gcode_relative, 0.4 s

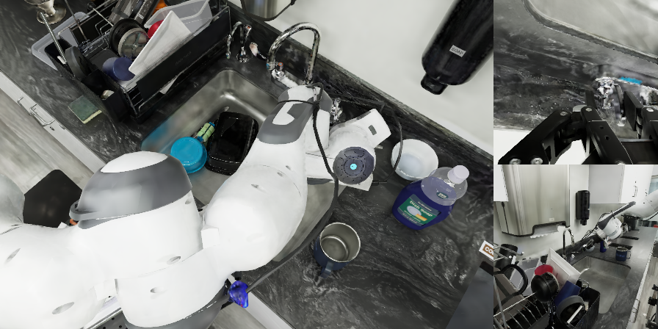R 730 -240 95, 64 30 -70, -43 90 -1, 34. Camera 176 -387 899, 34 29 -89, 64 -77 0

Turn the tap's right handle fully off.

G91 G1 X5.4 Y-8.1 Z0.2 A-0.1 B0.7 C-2.7 S33.3
